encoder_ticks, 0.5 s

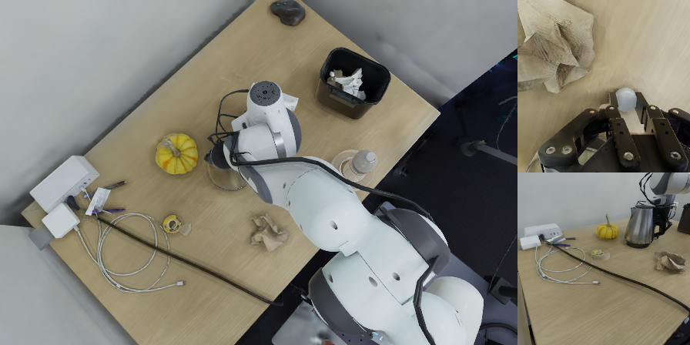R joints 14 34 -29 -110 24 136 -140, 602 -147 18, -2 -1 -100, -94 -34 2, 27. Camera 397 114 1069, 14 -16 -98, -75 -67 0
2209,2437,1716,800,2321,3597,460,27

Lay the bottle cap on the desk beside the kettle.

2198,2437,1722,799,2329,3607,447,0
